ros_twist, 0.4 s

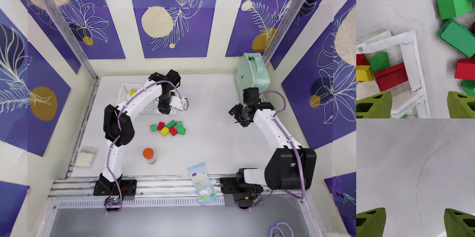R 317 -314 124, 41 -1 -91, -66 -69 -29, 50. L 391 50 127, 18 -3 -98, -95 26 -18, 48. Camera -112 -8 853, 51 0 -86, -2 -100 -1

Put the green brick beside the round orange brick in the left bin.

right_twist: {linear: {x: 0.000, y: 0.000, z: 0.000}, angular: {x: 0.00, y: 0.00, z: 0.00}}
right_gripper: {position: 0.050}
left_twist: {linear: {x: -0.089, y: -0.096, z: -0.036}, angular: {x: 0.04, y: 0.14, z: -0.11}}
left_gripper: {position: 0.047}
